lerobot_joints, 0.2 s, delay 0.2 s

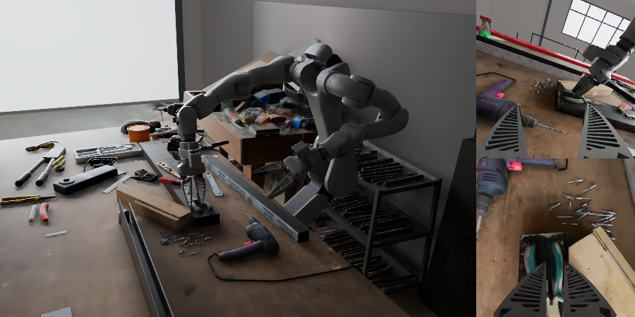R joints 14 12 -97 -33 31 -39 64, 578 145 62, 0 29 -96, 100 -2 0, 29. L joints 142 -17 -10 -167 -18 30 -12, 353 252 152, 93 -3 -37, 10 -94 32, 119. Camera 977 1679 822, -33 -88 -34, -94 35 0
{"right_j1.pos": 14.2, "right_j2.pos": 11.7, "right_j3.pos": -96.8, "right_j4.pos": -32.5, "right_j5.pos": 31.2, "right_j6.pos": -39.5, "right_j7.pos": 64.1, "right_grip.pos": 24, "left_j1.pos": 141.7, "left_j2.pos": -17.3, "left_j3.pos": -10.1, "left_j4.pos": -166.5, "left_j5.pos": -17.7, "left_j6.pos": 30.5, "left_j7.pos": -12.3, "left_grip.pos": 99}

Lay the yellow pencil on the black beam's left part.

{"right_j1.pos": 17.7, "right_j2.pos": -0.8, "right_j3.pos": -93.9, "right_j4.pos": -53.2, "right_j5.pos": 31.4, "right_j6.pos": -48.2, "right_j7.pos": 63.5, "right_grip.pos": 25, "left_j1.pos": 141.7, "left_j2.pos": -17.3, "left_j3.pos": -10.1, "left_j4.pos": -166.5, "left_j5.pos": -17.7, "left_j6.pos": 30.5, "left_j7.pos": -12.3, "left_grip.pos": 99}
